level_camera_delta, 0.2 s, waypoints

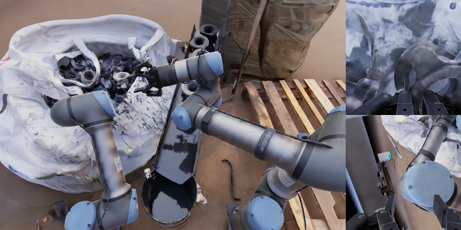R -156 436 508, -95 30 5, 28 93 -25, 53. L -374 1077 625, 0 100 0, 84 0 54, 11. Camera 1148, -2 78 63, 100 2 0

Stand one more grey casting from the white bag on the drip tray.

R505480479505493510501 L500500500500500500489
